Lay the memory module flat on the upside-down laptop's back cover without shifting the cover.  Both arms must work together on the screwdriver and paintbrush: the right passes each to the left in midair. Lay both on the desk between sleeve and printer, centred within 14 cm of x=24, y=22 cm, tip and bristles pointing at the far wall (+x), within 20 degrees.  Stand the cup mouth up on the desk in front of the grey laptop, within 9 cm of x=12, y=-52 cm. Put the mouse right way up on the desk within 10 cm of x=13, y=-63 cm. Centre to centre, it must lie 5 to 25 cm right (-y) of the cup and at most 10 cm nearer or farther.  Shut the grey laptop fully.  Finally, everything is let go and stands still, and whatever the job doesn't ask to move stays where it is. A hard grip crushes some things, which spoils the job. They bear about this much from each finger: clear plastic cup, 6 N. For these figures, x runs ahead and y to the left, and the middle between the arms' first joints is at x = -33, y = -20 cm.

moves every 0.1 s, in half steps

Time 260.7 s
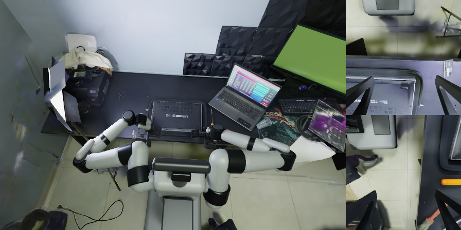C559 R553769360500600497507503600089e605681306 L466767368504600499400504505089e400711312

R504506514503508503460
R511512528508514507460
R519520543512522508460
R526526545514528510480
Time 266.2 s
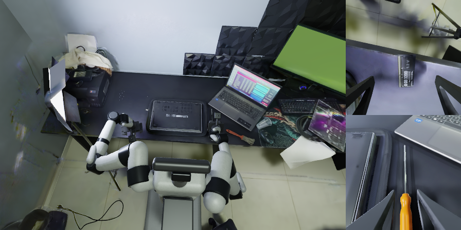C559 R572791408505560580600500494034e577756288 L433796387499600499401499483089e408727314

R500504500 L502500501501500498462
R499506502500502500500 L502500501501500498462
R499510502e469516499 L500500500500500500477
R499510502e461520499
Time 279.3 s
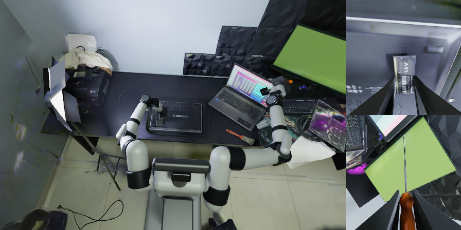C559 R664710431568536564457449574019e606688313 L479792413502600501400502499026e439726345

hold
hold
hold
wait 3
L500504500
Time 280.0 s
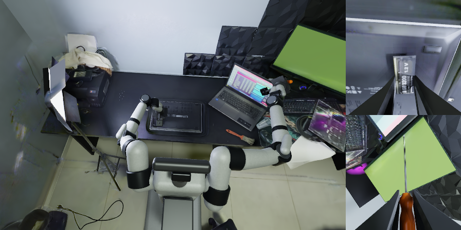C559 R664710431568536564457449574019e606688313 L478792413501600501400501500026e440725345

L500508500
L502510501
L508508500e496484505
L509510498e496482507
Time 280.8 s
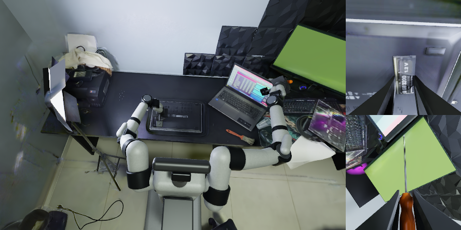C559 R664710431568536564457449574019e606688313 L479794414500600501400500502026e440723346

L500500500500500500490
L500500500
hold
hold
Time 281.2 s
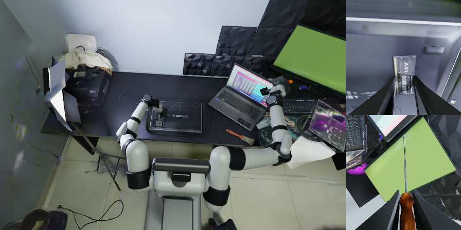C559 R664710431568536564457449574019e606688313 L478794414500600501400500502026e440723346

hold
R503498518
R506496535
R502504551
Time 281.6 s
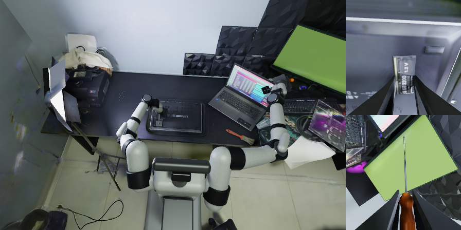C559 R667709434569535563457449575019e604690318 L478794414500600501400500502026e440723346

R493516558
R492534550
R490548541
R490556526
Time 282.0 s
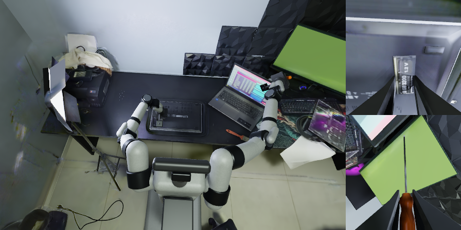C559 R669714441569534564457449574019e596693329 L478794414500600501400500502026e440723346

R487562515
R484552504497496510490
R487546494496494515490
R485528481493496517490
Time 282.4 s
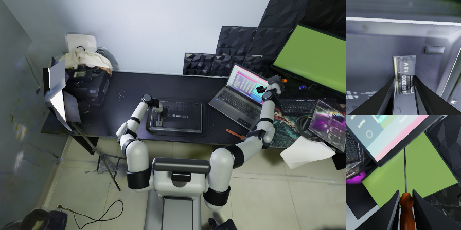C559 R665721442564539566458446573019e595695330 L478794414500600501400500502026e440723346

R483512472495498517490
R476512460499504512490
R475524449500510508490
R467536441500516508490
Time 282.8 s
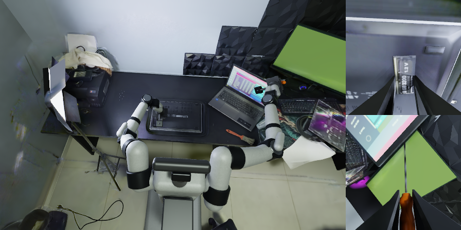C559 R659718436563540567464439571019e604693318 L478794414500600501400500502026e440723346

R461542434504518509490
R467542447500514506490
R469546447500514506490e511482468
R461548441505516510490e508482471
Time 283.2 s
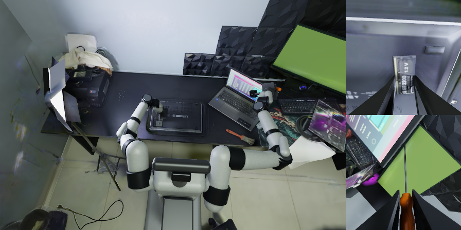C559 R651721426568538563474432569019e608690309 L478794414500600501400500502026e440723346

R461546447504514509490
R462546452504514509490
R459552447507516510490
R462552452505512510490
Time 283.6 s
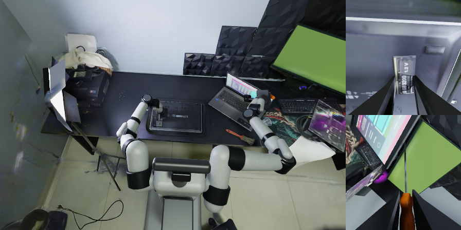C559 R643725417573535559483426565019e609689305 L478794414500600501400500502026e440723346

R461558453505512512490
R463558454505512510490
R466556461505510510490
R473550469504508507490
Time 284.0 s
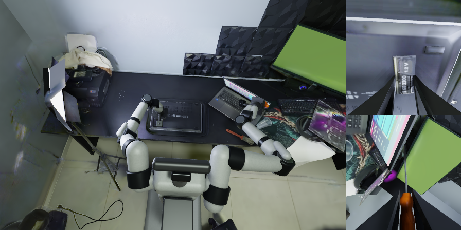C559 R637732409575535555493421560019e609692304 L478794414500600501400500502026e440723346

R478540475502506507490
R478538481502504507490
R479534486501504504490
R484530489
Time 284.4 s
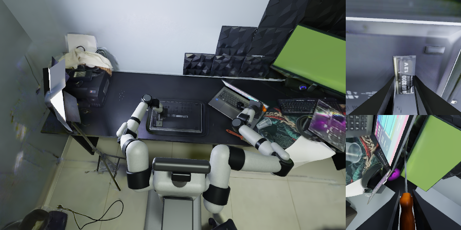C559 R635736406577534554496419558019e609694304 L478794414500600501400500502026e440723346

R486526492498502506490
R488522492500502506490
R488524492
R488526492500502506490
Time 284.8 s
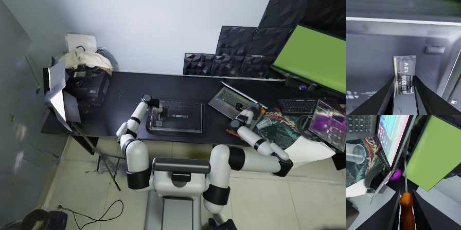C559 R634737405577535553497418557019e609695304 L478794414500600501400500502026e440723346

R488522492
R488522492501502504490
R489520495
R492516498
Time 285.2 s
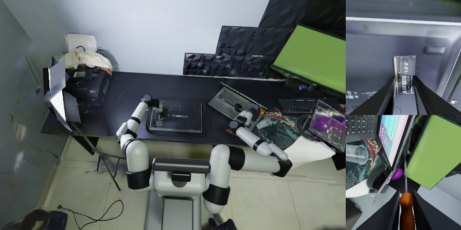C559 R633739404577535553499417556019e609696304 L478794414500600501400500502026e440723346

R492514500
R492512500
R494512500
R494514498
R494512498
R496508499
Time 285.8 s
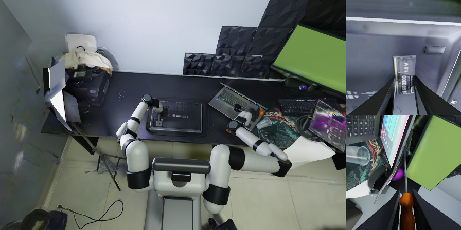C559 R632740404577535553499417556019e609697304 L478794414500600501400500502026e440723346

R498504499
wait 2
L500498500500500500514
L500496500500500500514
L500488500500500500512
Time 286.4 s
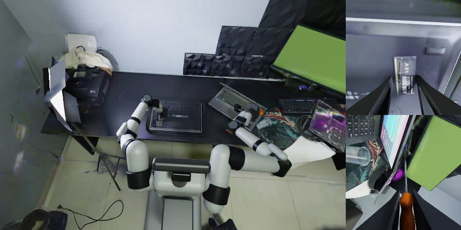C559 R632740404577535553499417556019e609697304 L479794413501600501400501501037e440723346

L499478502
L494444505
L493408510
L495384517508500502500e461414512
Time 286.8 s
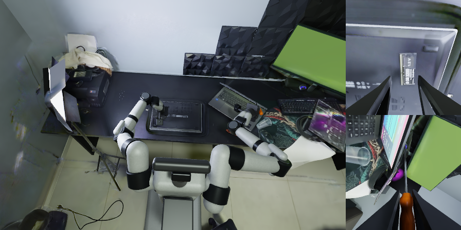C559 R632740403577535553499417556019e609697304 L480784412502600499400502502038e436718346

L489386516507498504500e466402511
L490428514
L490468514
L495494503
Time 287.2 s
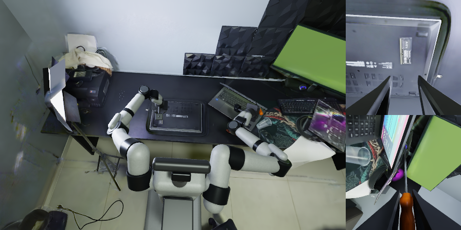C559 R632740403577536553500417556019e609697304 L479772414501600501400501501038e432707348

L496498501
L497496503
L497494503
L497496503
hold
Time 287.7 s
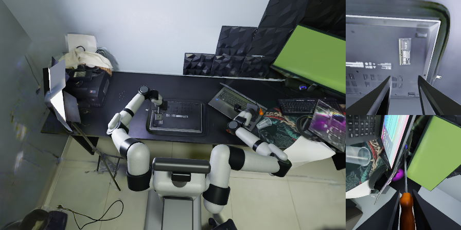C559 R632740403577536553500417556019e609697304 L479772414501600501400501501038e432707347

hold
hold
R495484496501500504490
R490468493502500509490
R480456490505500520490
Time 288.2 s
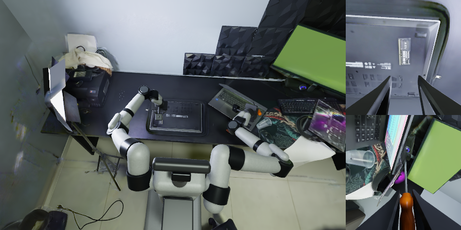C559 R628739402573542553505418557019e609694303 L478773414501600501400501501038e432707347

R478452489507500527490
R470458489508498529490
R468476489508498531490
R466486488507498533490
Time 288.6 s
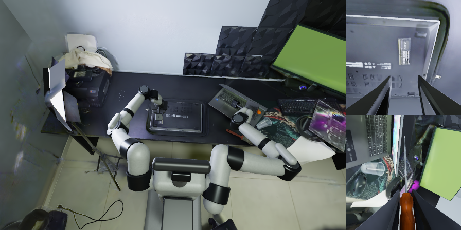C559 R620733401560557556527419552019e611687298 L478773414501600501400501501038e432707347

R463488491507498533490
R465490492506498531490
R464488496508496531490
R465482498510496532490e489428482
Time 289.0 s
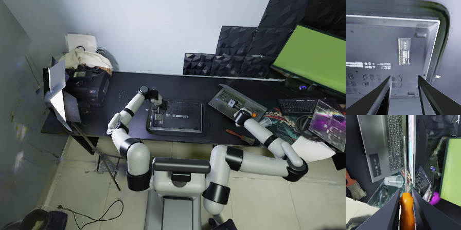C559 R610736398541570559547429552019e611679296 L478773414501600501400501501038e432707347

R471474500512500531490
R476466503514502531490
R472470504514498531490
R475482499510500530490
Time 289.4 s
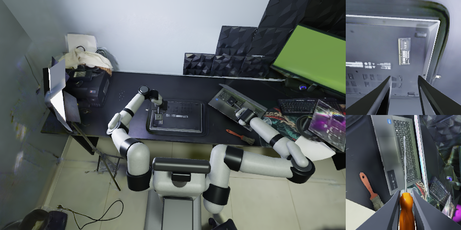C559 R601735397521575563564441549019e609668292 L478772414501600501400500501038e432707347

R475484499510500532490
R472484502511500532490
R475484501510500532490
R471488500510500532490
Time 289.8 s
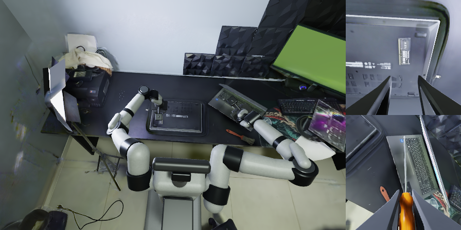C559 R592735396500574567577457547019e607663289 L478772414501600501400500501038e432707347

R471490498509500534490
R470496497509498534490
R471496500509498534490e496500484
R469498499509500534490e498506487
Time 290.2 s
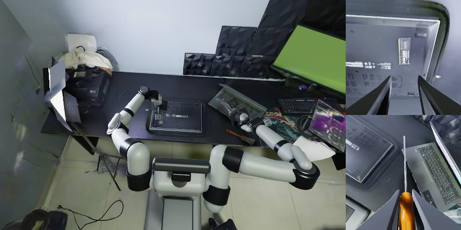C559 R585738393481570569586478545019e606662286 L478772414500600501400500501038e432707347

R460488507513498535490
R454486509514496537490
R463504500508496536490
R468514497506498535490
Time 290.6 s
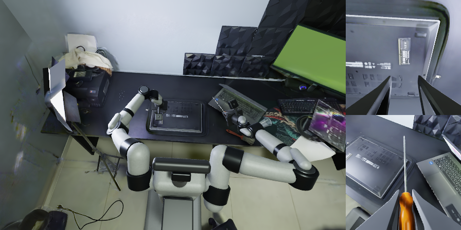C559 R575737394463556574589498546019e606664286 L478772414500600501400500501038e432707347

R463514498508498536490
R461518497508498536490
R461520497508498538490
R461524497508496538490
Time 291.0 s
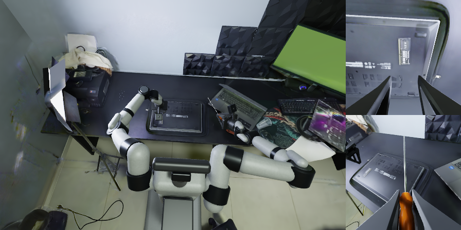C559 R566741393448540575585520548019e608670288 L478772414500600501400500501038e432707347

R461526497508496536490
R461530497506498535490
R459532497506498537490
R459536497508496538490
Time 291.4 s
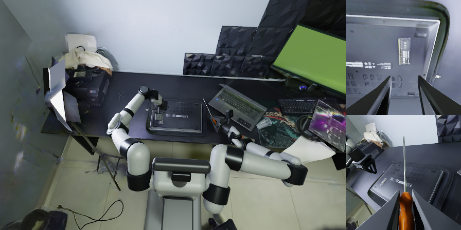C559 R557747392438521576576540551019e610681292 L478772414500600501400500501038e432707347

R460540495508496538490
R458540494508498538490
R457538496508498538490
R457538496508496538490
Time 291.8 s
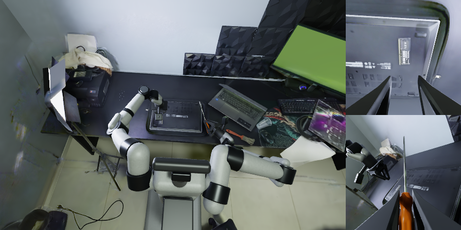C559 R548756390434501575562557554019e610698295 L478772414500600501400500501038e432707347

R460540495508498538490
R461534499510498538490
R459534498510498538490e471588513
R461534499510498536490e466586511
